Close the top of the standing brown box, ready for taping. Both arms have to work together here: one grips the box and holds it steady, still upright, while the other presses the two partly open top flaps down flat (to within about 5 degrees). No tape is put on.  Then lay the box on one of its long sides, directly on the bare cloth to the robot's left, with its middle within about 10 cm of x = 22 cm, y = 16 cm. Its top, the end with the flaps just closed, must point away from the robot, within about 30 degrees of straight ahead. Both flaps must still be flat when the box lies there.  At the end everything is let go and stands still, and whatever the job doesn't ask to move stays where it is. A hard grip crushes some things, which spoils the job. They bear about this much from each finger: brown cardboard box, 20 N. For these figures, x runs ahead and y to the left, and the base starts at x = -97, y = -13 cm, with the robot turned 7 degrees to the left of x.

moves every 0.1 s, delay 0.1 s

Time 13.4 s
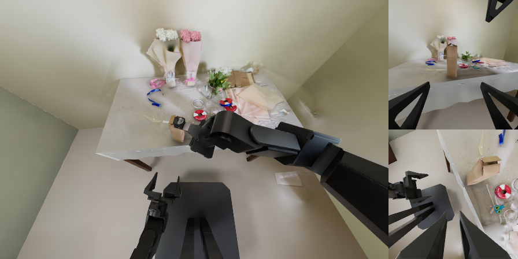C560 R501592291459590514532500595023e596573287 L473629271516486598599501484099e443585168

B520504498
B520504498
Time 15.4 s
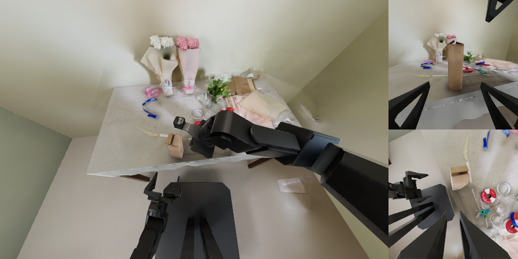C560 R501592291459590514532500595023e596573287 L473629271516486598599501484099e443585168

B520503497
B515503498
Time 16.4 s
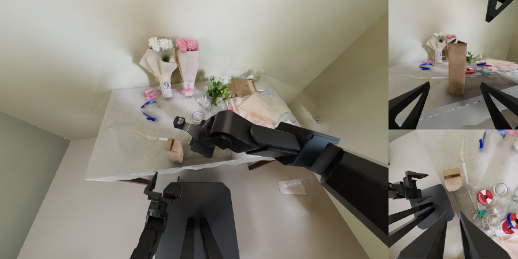C560 R501592291459590514532500595023e596573287 L473630271516488598599501484099e443586168

L510490529
L514486537503499499500
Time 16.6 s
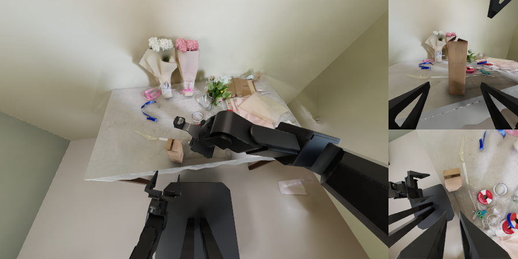C560 R501592291459590514532500595023e596573287 L474629276517489598599501483099e444588171

L513487532503498498500
L510491528502499498500
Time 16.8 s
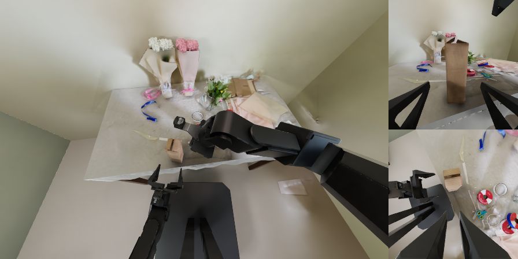C560 R501592291459590514532500595023e596573287 L476627283516487598599500484099e446590174

L507496525e500513519
L506497524e498513520
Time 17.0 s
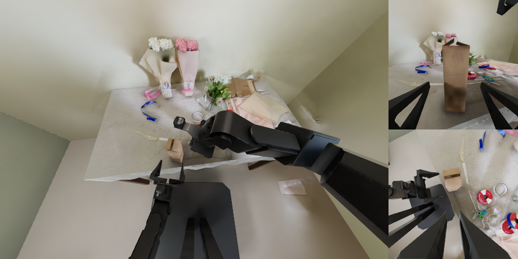C560 R501592291459590514532500595023e596573287 L477626287515487598599501485099e447593177

L506498519
L502503513
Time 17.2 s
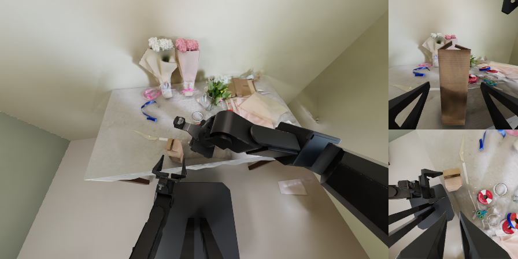C560 R501592291459590514532500595023e596573287 L479625291516485598599500484099e447595180

L501503511
L502502510
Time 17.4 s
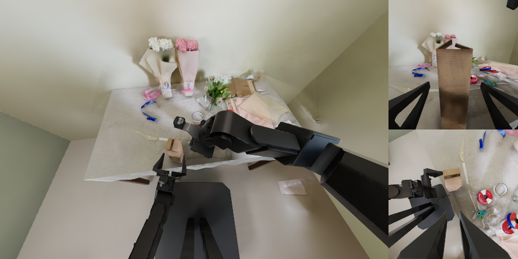C560 R501592291459590514532500595023e596573287 L479625293516486598599500484099e447596182

L502501509
L502502509e495505510
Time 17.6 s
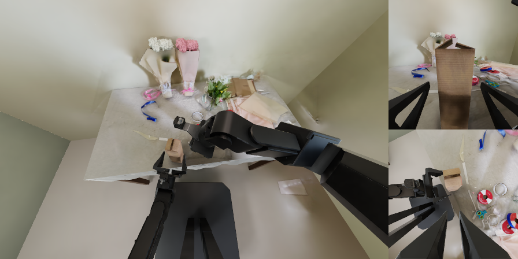C560 R501592291459590514532500595023e596573287 L479625294516486598599501484099e447596183

L502502509e494505511
L503501509
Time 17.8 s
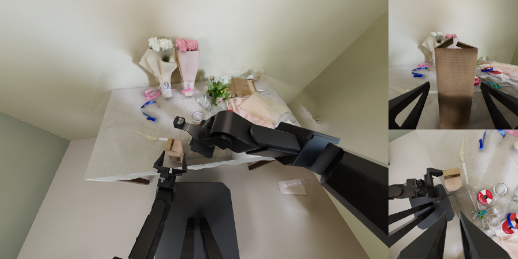C560 R501592291459590514532500595023e596573287 L480625296515485598599499485099e447597185

L499503505
L498503502
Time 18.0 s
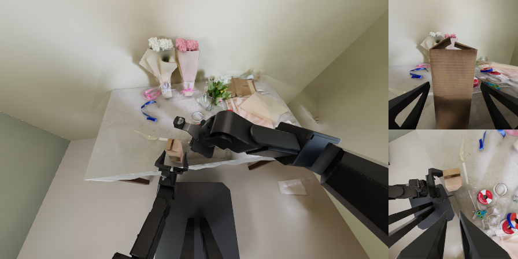C560 R501592291459590514532500595023e596573287 L480625297515485598599500484099e447598186

L498503501
L498502501
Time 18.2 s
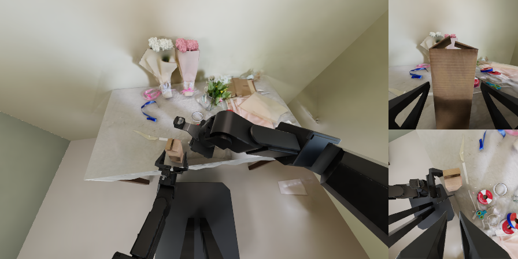C560 R501592291459590514532500595023e596573287 L480625297515485598599500484099e446598186

L498502501
L498502501
L499502501
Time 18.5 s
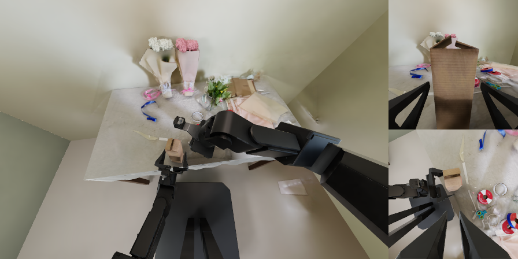C560 R501592291459590514532500595023e596573287 L480625297515486598599500484099e446598186

hold
hold
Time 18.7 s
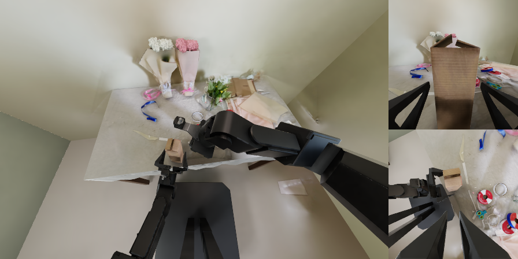C560 R501592291459590514532500595023e596573287 L480626297515486598599500484099e446598186

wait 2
R495502501499502497500 L500500500500500500495
R490503502497504494500 L500500500500500500495
R476504501495504491500e459464547 L500500500501500500495
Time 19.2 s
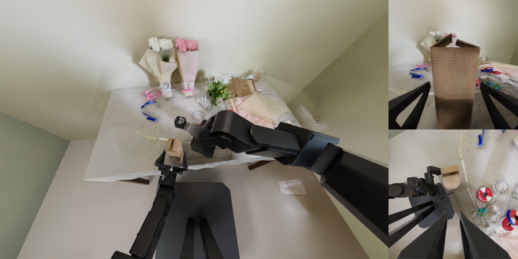C560 R501594291463592514537501593023e593571291 L480626297515486598599500484094e446598186

R470505505494505486500e443442562 L500500500501500500495
R470504512498504483500 L500501500500500501495
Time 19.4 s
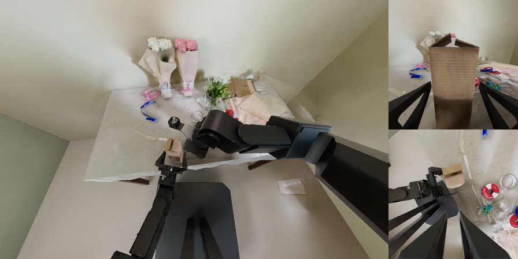C560 R497595291473596509542504591023e583562300 L480626298515486598599500484091e446598186

R469507508496506484500 L500500500500500500495
R472512503494506485500e441464523 L501499499500500500495
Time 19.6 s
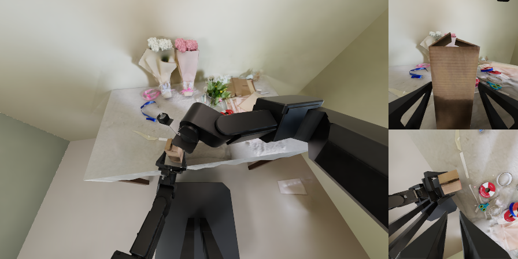C560 R491596292483598505547504588023e572553308 L480626298515486598599500485088e446598186

R476509508497504488500e451469516 L500500500500500500495
R481505511499505491500 L501500499500500500495e495501502
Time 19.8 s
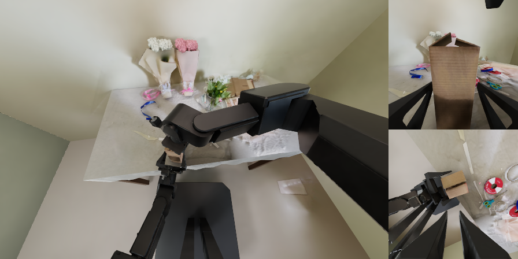C560 R486597292492600502550502587023e562547312 L480626298515486598599500485084e446598186

R487505507499504493500 L501500499500500500495e494501502
R489507503499501496500 L501499500500501500495
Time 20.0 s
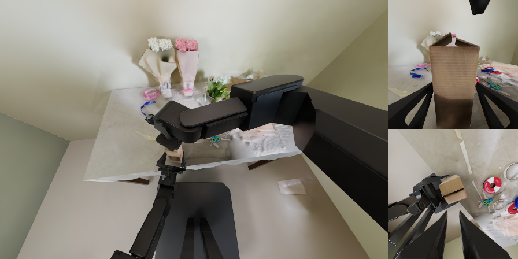C560 R484599294497600501553501585023e558545313 L480626297516486598599500484080e445598187

R491507504e484484504 L499500501500500500495
R492507503e485480505 L499499501501499500495
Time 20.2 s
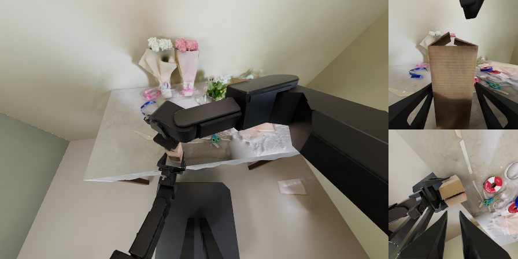C560 R483601293497600498553503585023e555543313 L480626297516486598599500484076e444598187

R493502507503499498500 L499499501501499500495
R492503503 L499500501500500500495
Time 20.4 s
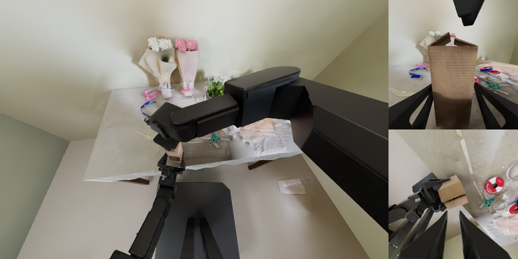C560 R482601296498600500553500585023e554541314 L480626297515486598599500484072e444598187

R492507501 L500500501500500500495
R492507500e485486502 L500500500500500500495
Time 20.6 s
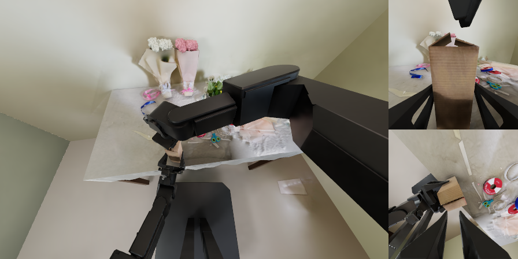C560 R481602297499600501553500585023e553540314 L480626297515486598599500485069e444598187

R494504498e486484503 L500500500500500500495
R497497504503499498500 L501500500500500500495
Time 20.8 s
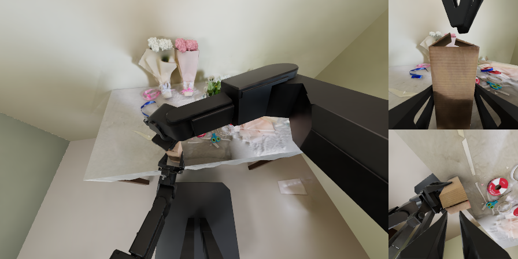C560 R481604295500600499553501585023e551538314 L480626298515486598599500485065e444598187

R495497502 L500500500500500500495
R495499500 L500500500500500500495
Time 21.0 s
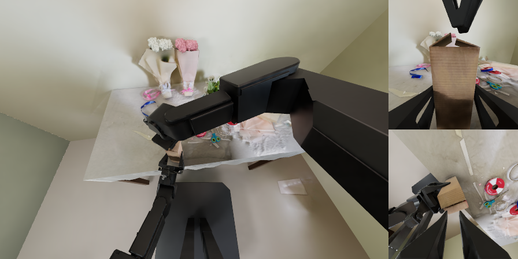C560 R481603296500600500554500584023e551537315 L480626297515486598599500485061e444598187

R495499499 L500500500500500500495
R497499499 L500500500500500500495
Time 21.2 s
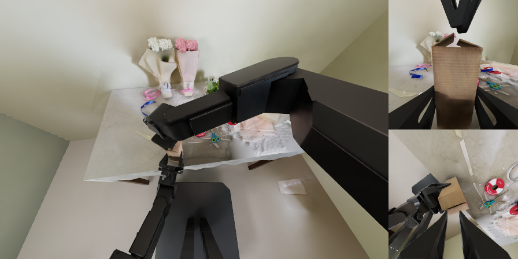C560 R480603296500600500553500585023e550537315 L480626297515486598599500485058e444598187

L500500500500500500495
hold
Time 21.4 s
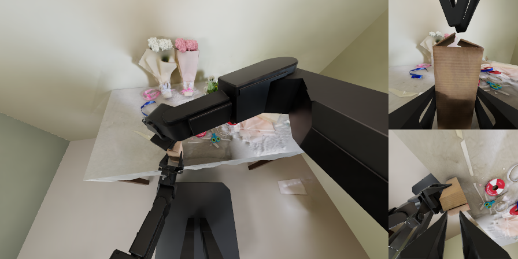C560 R480603296500600500553500585023e550537315 L480626297515486598599500485058e444598187

hold
L500500500500500500508
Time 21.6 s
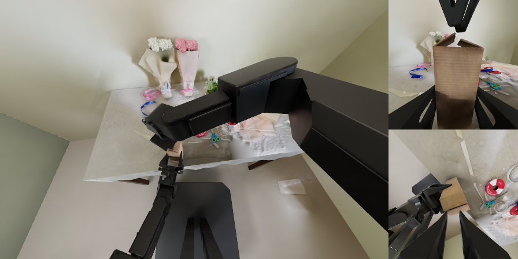C560 R480603296500600500553500585023e550537315 L480626297515486598599500485057e444598187

hold
hold
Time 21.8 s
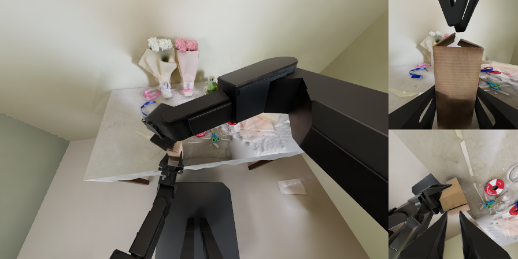C560 R480603296500600500553500585023e550537315 L480626297515486598599500485057e444598187

R499503500
R500505500
R500507500
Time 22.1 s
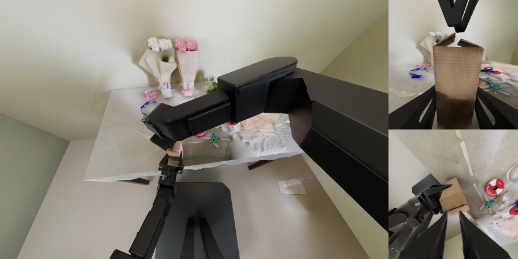C560 R480603296500600500554500584023e549536315 L480626298515486598599500485057e444598187

R501509498e496494501
R501510498e495492501
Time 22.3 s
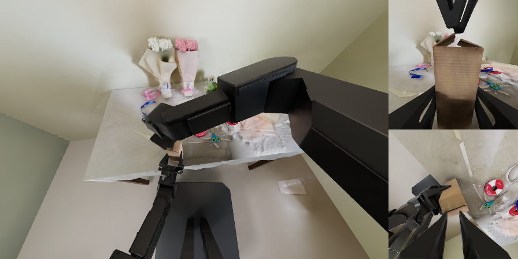C560 R479605296498600499554502584023e549536315 L480626298515486598599500485057e444598187

R502508500
R501507501
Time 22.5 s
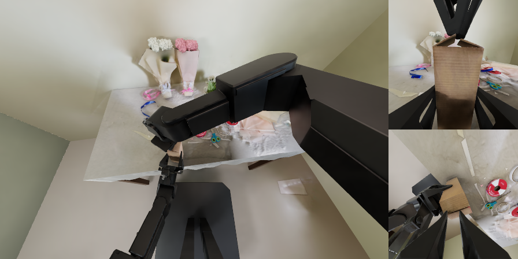C560 R479606296499600500553500585023e548535315 L480626298515486598599500485057e444598187

R502509499
R502510498
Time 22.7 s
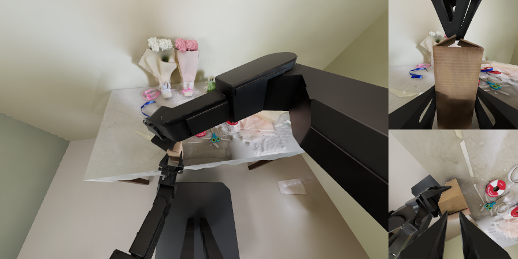C560 R479606296500600501554500584023e548535315 L480626298515486598599500485057e444598187

R502511498
R502512497e498503499
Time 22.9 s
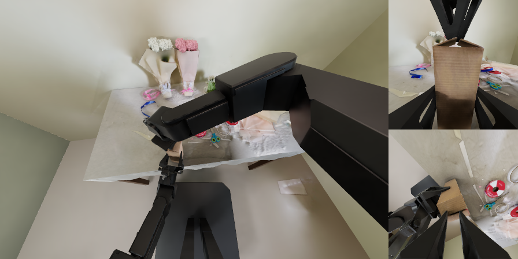C560 R479607297500600501554499584023e548535315 L480626298515486598599500485057e444598187

R502513496e498504499
R503511496
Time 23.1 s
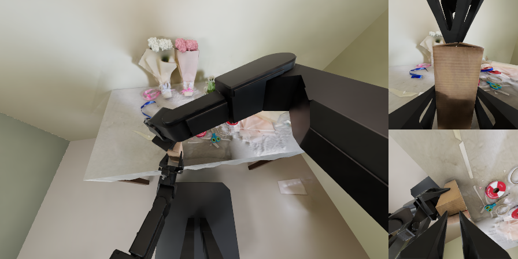C560 R480609297499600501554500584023e547535315 L480626298515486598599500485057e444598187

R501510497
R501512497
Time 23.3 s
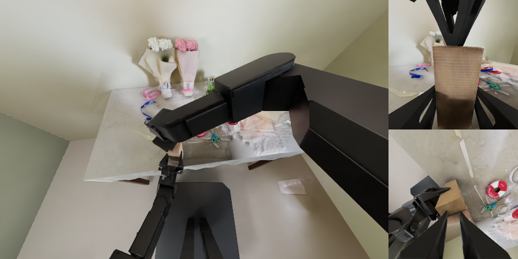C560 R479609297499600501553500585023e547535315 L480626298515486598599500485057e444598187

R500500500500500500500
R500500500
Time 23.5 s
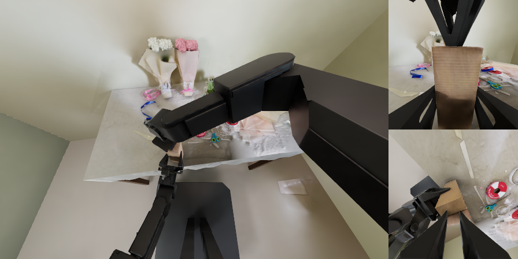C560 R479609297499600501553500585023e547535315 L479626298515486598599500485057e444598187

hold
R500502498
R500492498
R500481498
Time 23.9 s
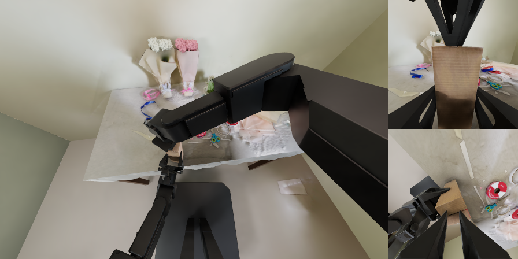C560 R479609297500600501554499584023e547534315 L480626298515486598599500485057e444598187

R506470501501497503500
R512465501501494505500
